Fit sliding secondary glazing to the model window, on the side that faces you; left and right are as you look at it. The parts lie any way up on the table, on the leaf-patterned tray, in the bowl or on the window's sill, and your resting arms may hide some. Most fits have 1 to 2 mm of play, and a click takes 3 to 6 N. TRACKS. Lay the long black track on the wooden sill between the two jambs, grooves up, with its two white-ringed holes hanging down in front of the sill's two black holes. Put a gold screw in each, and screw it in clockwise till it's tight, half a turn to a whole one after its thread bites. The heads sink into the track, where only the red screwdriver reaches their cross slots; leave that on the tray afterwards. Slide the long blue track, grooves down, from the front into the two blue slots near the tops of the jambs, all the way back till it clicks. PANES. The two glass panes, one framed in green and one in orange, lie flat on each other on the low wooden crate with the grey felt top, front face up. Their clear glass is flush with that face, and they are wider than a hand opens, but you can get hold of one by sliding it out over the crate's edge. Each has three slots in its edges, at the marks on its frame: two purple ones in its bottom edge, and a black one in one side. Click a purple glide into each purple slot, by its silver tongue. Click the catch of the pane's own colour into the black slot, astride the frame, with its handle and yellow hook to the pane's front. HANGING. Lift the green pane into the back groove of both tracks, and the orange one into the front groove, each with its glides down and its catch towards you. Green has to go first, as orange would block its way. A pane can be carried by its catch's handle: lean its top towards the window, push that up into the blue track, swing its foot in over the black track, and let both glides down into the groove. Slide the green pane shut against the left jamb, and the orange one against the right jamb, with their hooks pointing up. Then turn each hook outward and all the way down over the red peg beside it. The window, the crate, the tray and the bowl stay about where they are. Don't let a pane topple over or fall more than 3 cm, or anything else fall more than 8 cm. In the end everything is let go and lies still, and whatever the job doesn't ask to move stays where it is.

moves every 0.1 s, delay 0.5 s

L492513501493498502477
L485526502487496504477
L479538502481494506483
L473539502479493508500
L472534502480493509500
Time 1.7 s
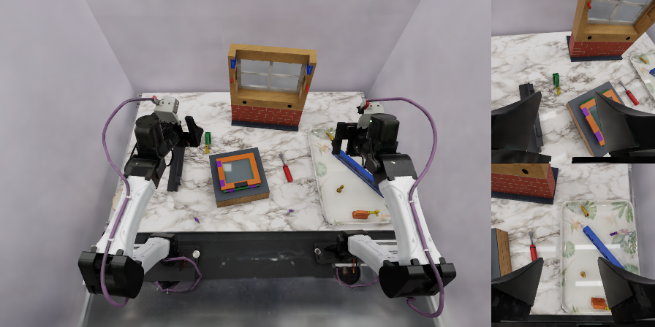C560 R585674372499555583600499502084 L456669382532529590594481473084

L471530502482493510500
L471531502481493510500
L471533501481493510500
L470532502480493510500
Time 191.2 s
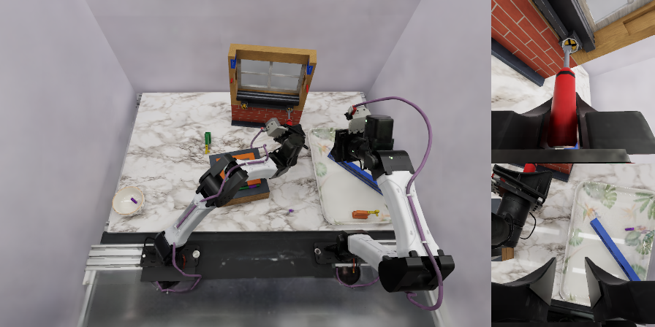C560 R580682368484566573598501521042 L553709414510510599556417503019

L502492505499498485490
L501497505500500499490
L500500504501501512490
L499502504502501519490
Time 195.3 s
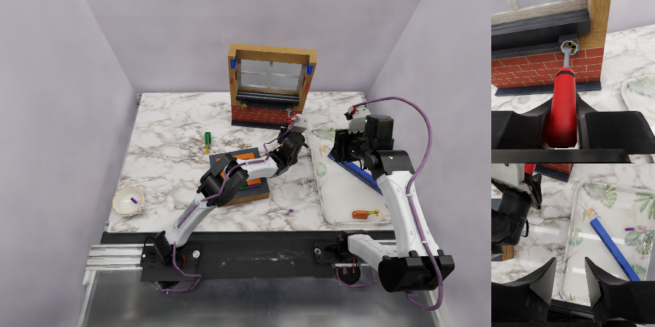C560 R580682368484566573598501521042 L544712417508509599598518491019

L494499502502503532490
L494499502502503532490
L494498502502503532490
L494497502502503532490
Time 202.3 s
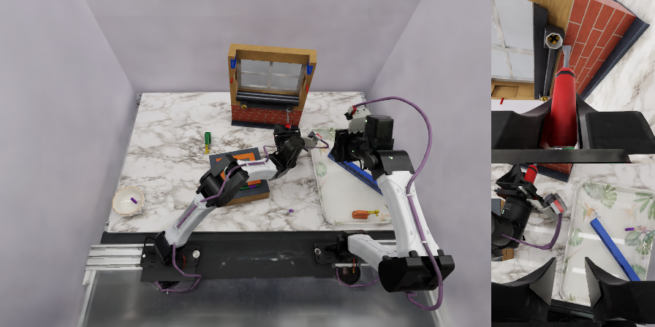C560 R580682368484566573598501521042 L537711415508513599532593485019

L513487506503497461490
L513486506503497460490
L514485506503497460490
L514484506503497460490
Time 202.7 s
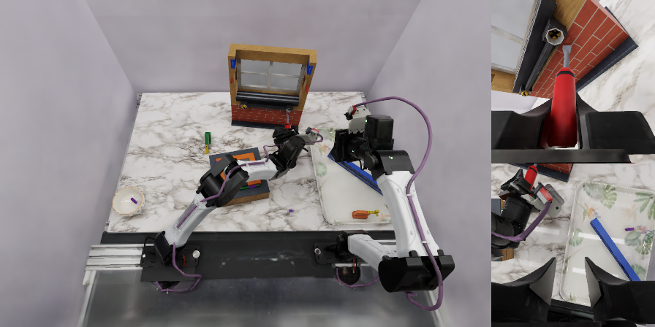C560 R580682368484566573598501521042 L538714414508514599557580484019

L515484506503497460490
L515482506503497460490
L515481507503497460490
L515480507503497460490
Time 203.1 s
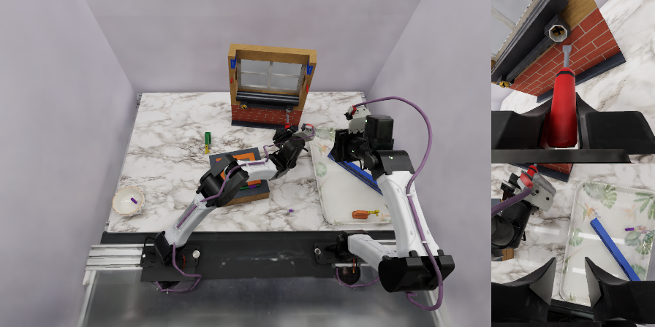C560 R580682368484566573598501521042 L539715414508514599578561485019

L515479507503497461490
L515478507503497461490
L515477507503497461490
L515476508503497461490
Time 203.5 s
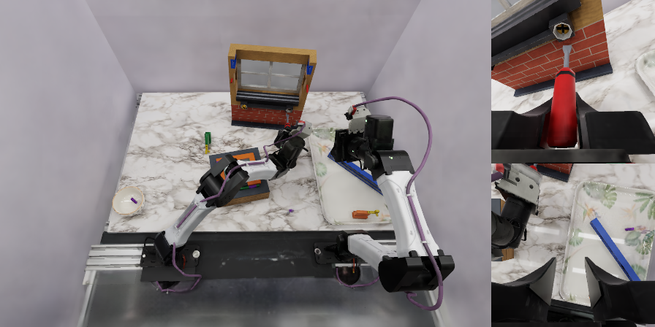C560 R580682368484566573598501521042 L541717414508514599593536487019

L515475508503497461490
L515474508503497461490
L515472508503497460490
L514471508503497460490
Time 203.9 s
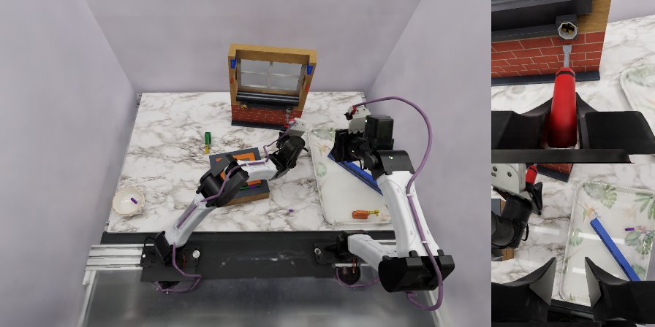C560 R580682368484566573598501521042 L544717413508514599599508491019

L514470508503497460490
L513469508503497461490
L513468508503497461490
L512467508503497461490
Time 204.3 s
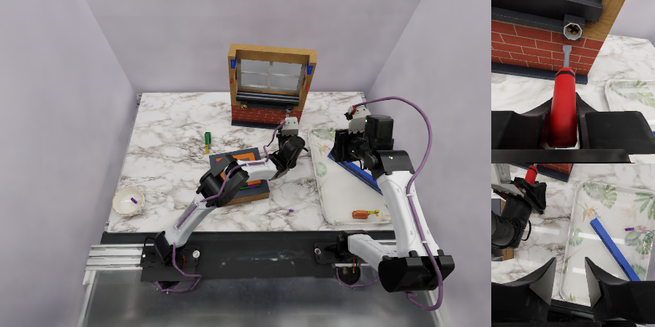C560 R580682368484566573598501521042 L546717413508514599598479495019

L512466508503497461490
L512465508504497461490
L511464508504497461490
L510463508504497461490
